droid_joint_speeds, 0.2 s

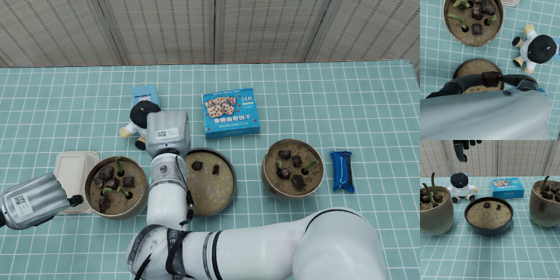R joints 115 -85 27 -83 43 76 -55, 463 79 244, 1 22 -98, 99 12 4, 18, tips 2 106 117, -9 126 142, -13 84 77, -31 89 70, -47 89 61. L joints -64 -47 39 -87 107 75 -2, 349 306 189, 0 0 -100, 50 -87 0, 34, tips -2 92 127, 15 123 152, 17 85 87, 30 82 75, 47 84 65. Camera 220 -23 861, 39 0 -92, -3 -100 -1

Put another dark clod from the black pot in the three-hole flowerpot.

[0.05, 0.16, 0.44, 0.01, -0.05, -0.03, -0.14, 1.00, 0.000, 0.000, 0.000, 0.000, 0.000, 0.000, 0.000, 0.000, 0.000, 0.000, 0.000, 0.000, 0.000, 0.000, 0.000, 0.00, 0.00, 0.00, 0.00, 0.00, 0.00, 0.00, 0.60, 0.000, 0.000, 0.000, 0.000, 0.000, 0.000, 0.000, 0.000, 0.000, 0.000, 0.000, 0.000, 0.000, 0.000, 0.000]
